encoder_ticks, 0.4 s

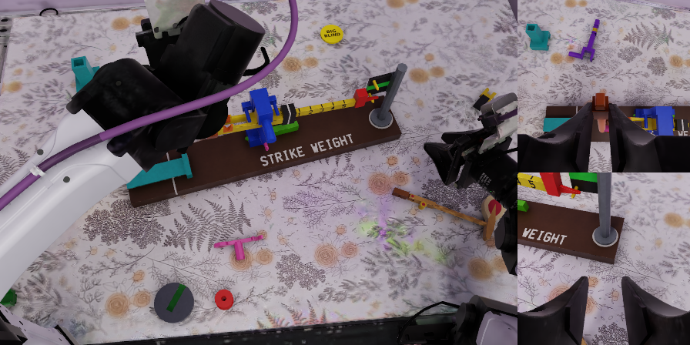R joints -20 57 17 21 -44 -13, 303 -296 127, 88 42 -23, 43 -90 0, 34. L joints -49 93 100 -51 -51 -37, 352 92 310, 88 17 -44, 20 -98 0, 13. Camera -47 19 813, 42 -2 -91, -7 -100 -1
1819,2694,2238,2290,1542,1902,34,1495,3111,3188,1466,1471,1631,13

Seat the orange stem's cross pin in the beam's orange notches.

1819,2694,2238,2290,1542,1902,34,1410,3111,3068,1709,1346,1712,0
